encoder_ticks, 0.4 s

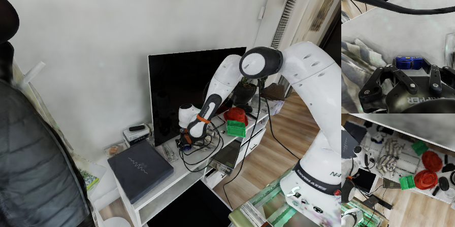R joints 14 50 5 -111 -24 159 52, 531 195 509, -1 -7 -100, 19 98 -7, 67. Camera -28 632 1222, 75 -41 -52, -47 -88 2
2206,2613,2109,784,1773,3852,2634,67

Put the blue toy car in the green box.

2191,2567,2118,751,1777,3838,2623,28
